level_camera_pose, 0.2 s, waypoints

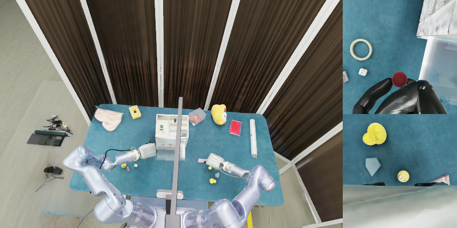R 300 1301 491, 3 100 -2, -87 4 49, 45, tips -7 94 118, -20 132 138, -23 80 86, -37 79 75, -49 78 59. L -115 1197 550, -2 98 22, 99 -2 16, 17, tips 22 94 106, 44 114 131, 40 80 83, 47 80 63, 64 78 56. Camera 1352, 2 82 57, 100 -2 0
R575825373503600498413504549045t500500500i500500500m500500500r500500500l500500500 L471799387498598522599498516017t500500500i500500500m500500500r500500500l500500500

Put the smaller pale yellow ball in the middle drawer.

R573832373503600498413503549043t500499501 L487800388500597525600497509007
